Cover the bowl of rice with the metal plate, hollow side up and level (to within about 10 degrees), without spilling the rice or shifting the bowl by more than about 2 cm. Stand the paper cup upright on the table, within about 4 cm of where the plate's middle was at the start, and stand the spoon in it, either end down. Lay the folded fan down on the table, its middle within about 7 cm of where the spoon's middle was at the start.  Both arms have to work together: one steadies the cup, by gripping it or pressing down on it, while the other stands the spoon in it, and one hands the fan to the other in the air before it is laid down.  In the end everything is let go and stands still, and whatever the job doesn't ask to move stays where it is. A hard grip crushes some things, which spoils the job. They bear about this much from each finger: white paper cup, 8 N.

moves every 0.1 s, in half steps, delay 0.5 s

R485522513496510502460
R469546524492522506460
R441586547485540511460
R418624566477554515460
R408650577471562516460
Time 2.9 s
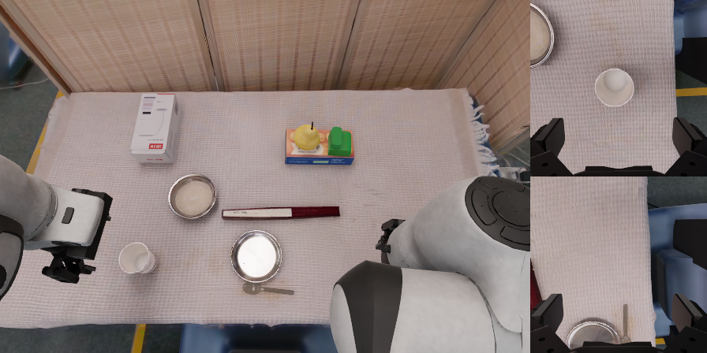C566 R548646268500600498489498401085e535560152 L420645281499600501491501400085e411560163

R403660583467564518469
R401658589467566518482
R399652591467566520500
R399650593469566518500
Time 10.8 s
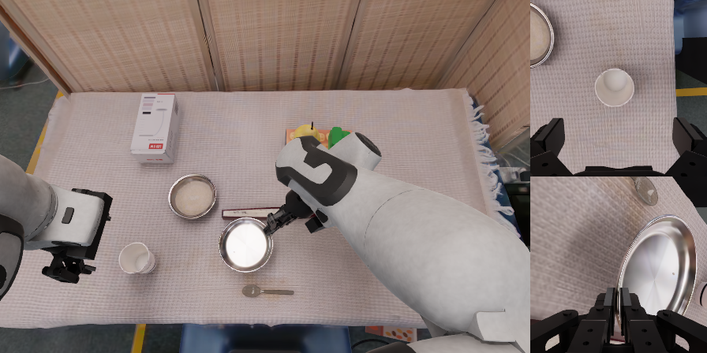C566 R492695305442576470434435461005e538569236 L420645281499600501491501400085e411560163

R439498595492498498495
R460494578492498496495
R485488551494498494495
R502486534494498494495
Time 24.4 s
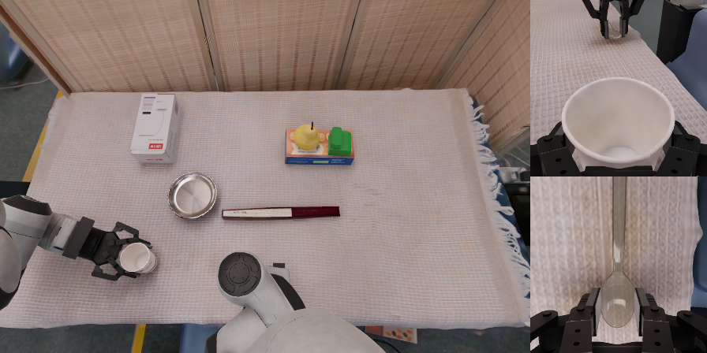C566 R486711267500600500495500400026e525557211 L420703283587542475473500404063e408574253

R504508494494496502490 L499492482
R500508500 L497494488
R496504504 L498494494
R494504504 L500492498
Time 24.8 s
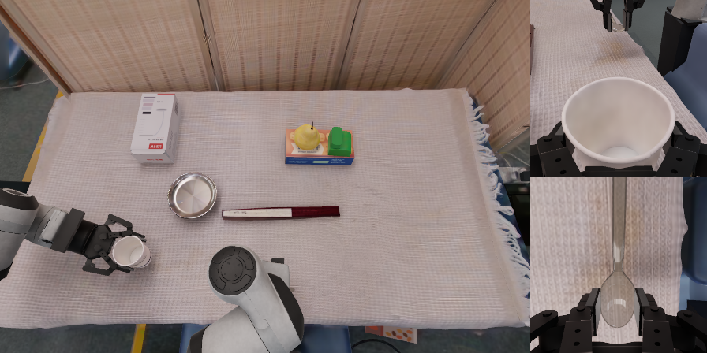C566 R486699267500600502495502400026e528554199 L419694285588542476474501403063e407569248

R492504504 L502494500
R492504504 L502496500
R492502506
R494502506
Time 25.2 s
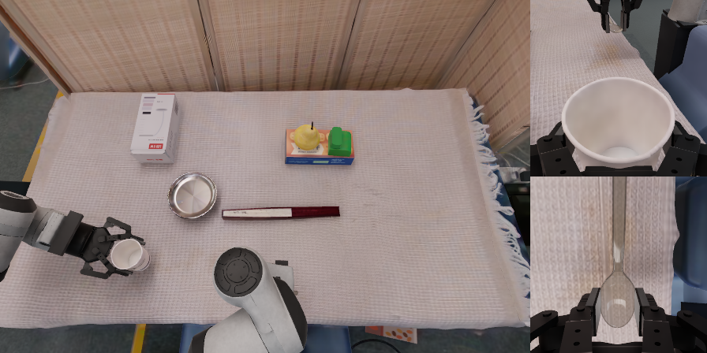C566 R488699266500600500496500400026e528553197 L419693283587542475473500404063e407568246

R496502506
R498500504
R500500502
hold
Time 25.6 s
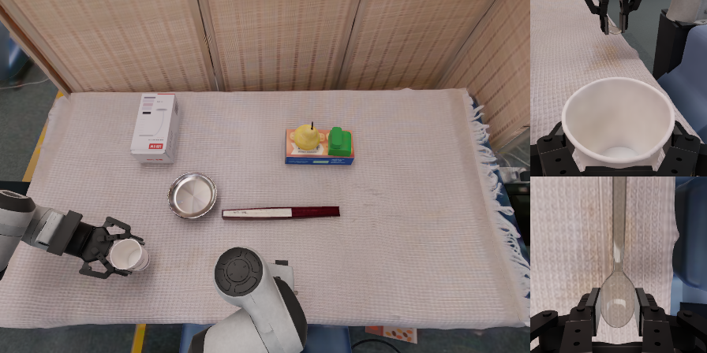C566 R488700265500600500497500400026e528554197 L419692283587542475472500404063e408568245

hold
hold
R502478500499496510490 L530502504500506500500
R500458500495492522490 L562502503500512500500
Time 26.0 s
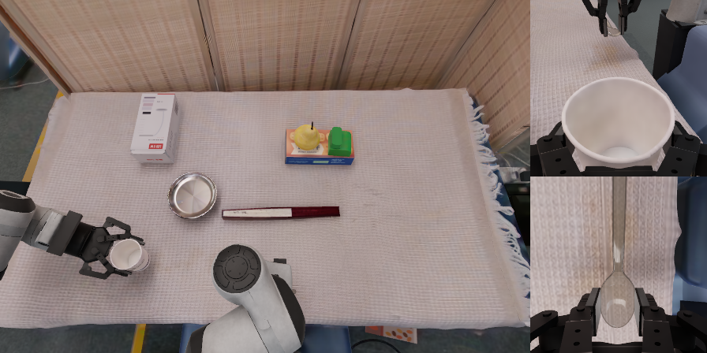C566 R487700266500600500496500400026e528554198 L419692283587542475472500404063e408568245

R500420500492484540490 L616504506500522500500
R500386498491478554490 L660504511500528502500
R496360496492474564490 L685508516500530504500
R494350492492474568490 L695508521502530504500
R492350492492474570490 L693508525504528502500
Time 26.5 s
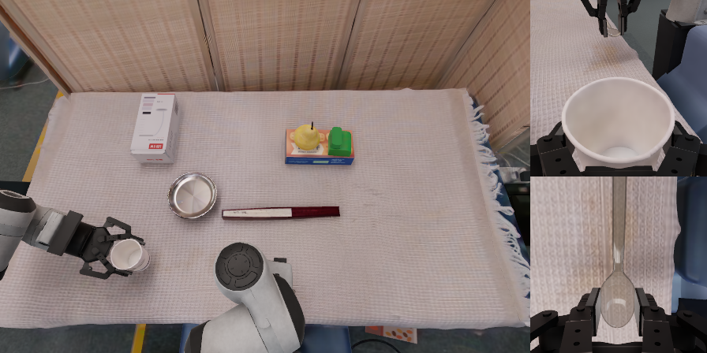C566 R486700266495600497498497400026e529553197 L421692282587542473470500405063e409567245

R492358494490474568490 L687510530504526500500
R489372511490474568490 L682514536504526500500
R488382529488474567490 L682522538502526500500
R488420563486474565490 L660542539500522500500
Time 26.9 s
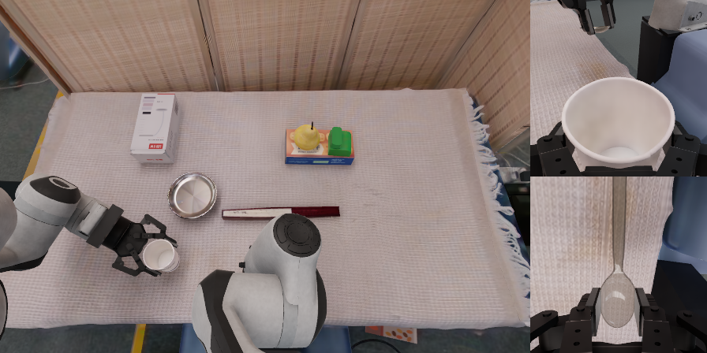C566 R486687267470595488509490401026e534552190 L442692281581541458455499411063e416567245

R489458594484472565490 L638560538498518498500
R490510602483474555490 L596574535498512498500
R491550598483474547490 L562580535498508498500
R492570568484478533490 L536570534
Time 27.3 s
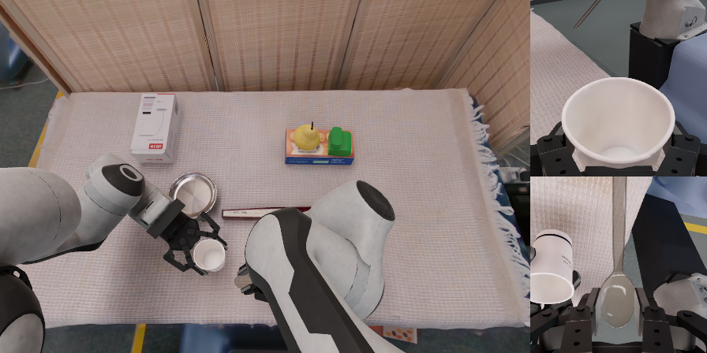C566 R485662268436572475529492405026e541552186 L473690281570543443437500422063e426569245

R494566540487482525490 L524558531
R497542518491488514490 L519538527
R500514506494494506490 L519524523502498494500
R500492500 L519516523502498494500
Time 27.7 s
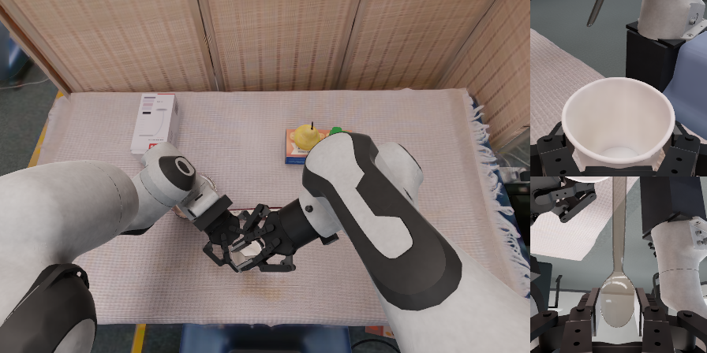C566 R484653280419546463541500409026e539555204 L489697282562543435428499431063e434574250

R500484496 L519514521502498494500
R500484492 L519514519502498494500
R501488490 L517514517502498494500
R503490490 L515514515502498494500
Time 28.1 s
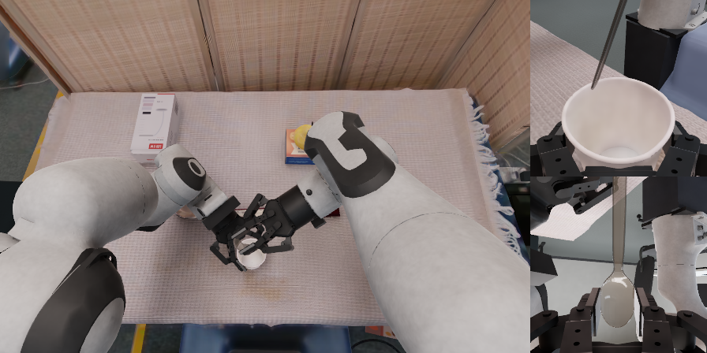C566 R483664285417535455548501412026e533561224 L490702283561543433427497431063e436579254

R503492490 L513512513500496494500
R503496490 L507508510500496496500
R503498490 L504504506
R503502490 L500498504
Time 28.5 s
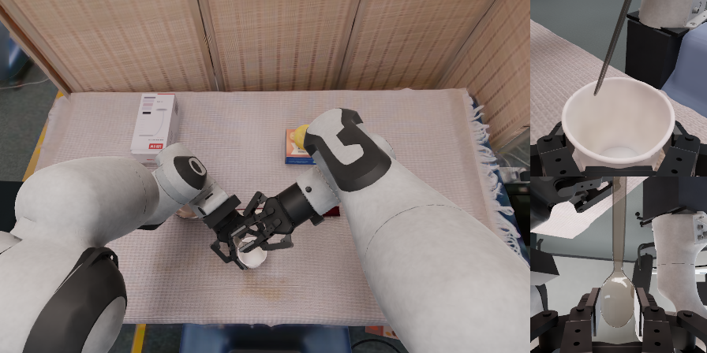C566 R483663286418534455548501413026e533562225 L490702284561543434427497432063e437580255

R503504490 L500496502
R502504494 L500494500
R502504496 L500494498
R502504500 L500494496
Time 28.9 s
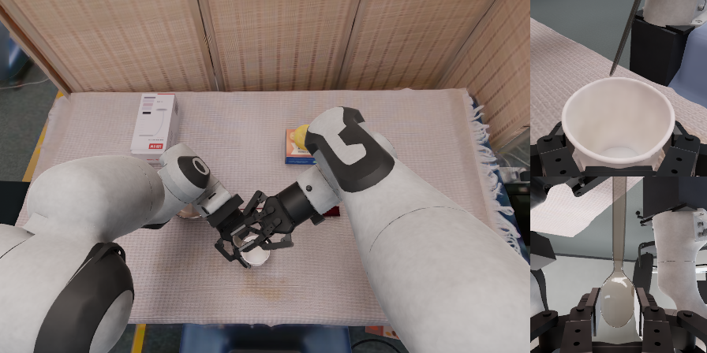C566 R483661286417534455548501412026e533562225 L492704286562542434427499431063e437582256

L500496498
L500496498
L498496498
L498496498
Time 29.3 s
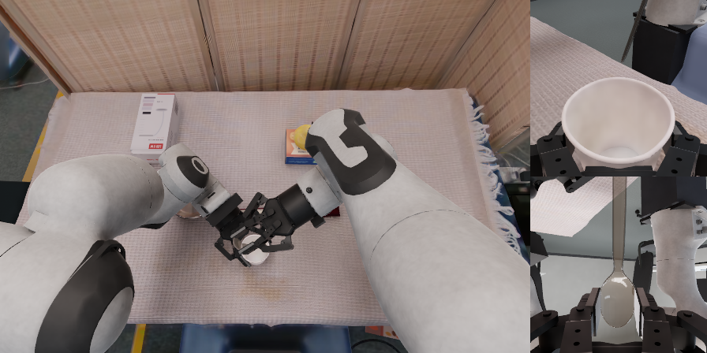C566 R483661285417534455548500412026e534561224 L492704286563542434428500431063e437582257

L498496498
L498496496
L498498496
L498500496
